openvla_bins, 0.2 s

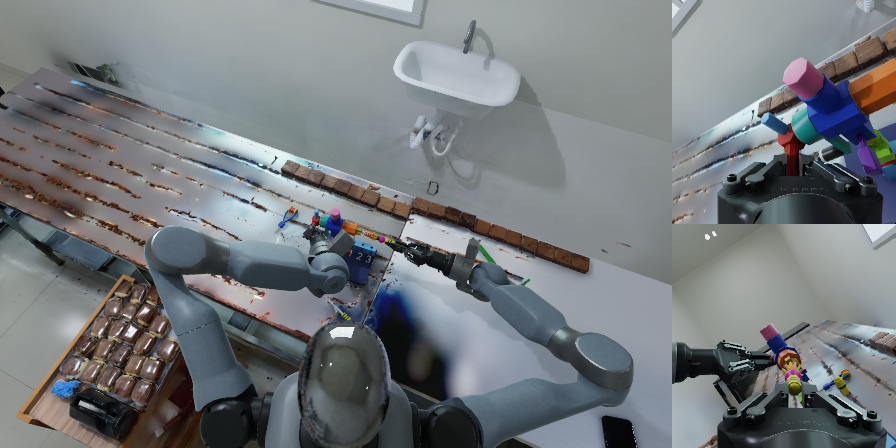R 157 56 1209, -91 -33 27, 37 -31 88, 14. L -71 8 1244, -19 -37 91, 68 62 39, 14. Camera 1229, 2 -56 -83

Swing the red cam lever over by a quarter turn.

130 126 131 128 125 126 0 127 127 129 128 128 128 0
